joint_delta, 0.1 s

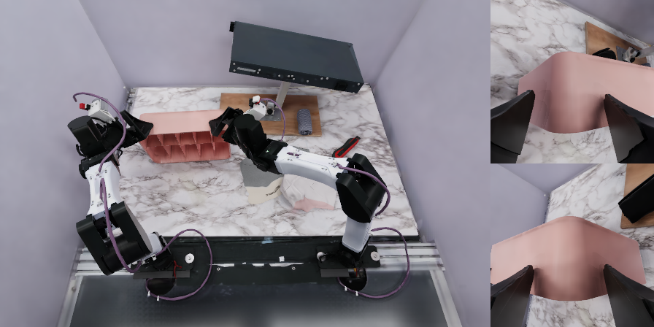R joints 51 106 77 13 25 52, 386 102 221, 88 41 -26, 13 -71 -69, 81. L joints 28 74 51 1 42 -19, 373 373 229, 92 -25 -29, -6 -84 53, 80. Camera -167 40 936, 49 -1 -87, -2 -100 0

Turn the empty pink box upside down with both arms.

R527530550466481491499 L453481505417506503499
